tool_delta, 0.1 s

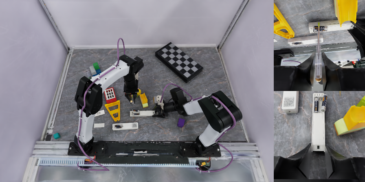R 73 931 370, -90 44 -1, -1 0 100, 29. L -45 831 405, 10 97 -23, 99 -11 -2, 13. Camera 953, -2 87 49, 100 3 0

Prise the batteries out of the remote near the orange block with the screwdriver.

R500500500500500500489 L496497513499495500487
